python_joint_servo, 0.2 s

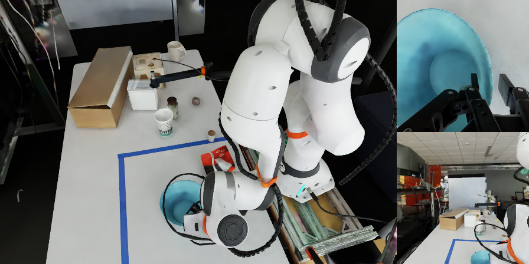R joints 12 15 9 -152 -61 142 37, 341 56 45, 5 -51 -86, -63 65 -42, 30. Camera 453 439 919, -16 -65 -74, -97 24 0
arm.servo_j([0.205, 0.262, 0.154, -2.649, -1.070, 2.476, 0.650])
arm.gripper.move(0.030)

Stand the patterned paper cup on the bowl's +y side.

arm.servo_j([0.207, 0.237, 0.166, -2.659, -1.041, 2.467, 0.629])
arm.gripper.move(0.031)
